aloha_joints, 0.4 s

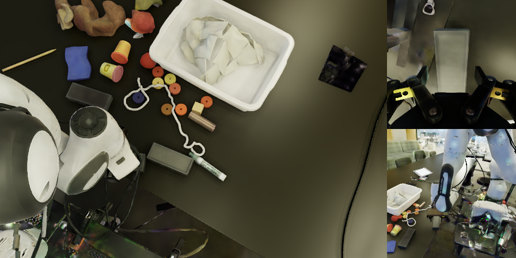R joints 30 37 0 -144 36 180 62, 372 163 33, -1 0 -100, 93 37 -1, 78. Camera 286 -114 1029, 25 14 -96, 48 -88 0
[0.529, 0.646, 0.009, -2.506, 0.637, 3.147, 1.084, 0.89]

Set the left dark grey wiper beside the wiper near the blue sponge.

[0.512, 0.683, 0.025, -2.485, 0.639, 3.166, 1.078, 0.89]
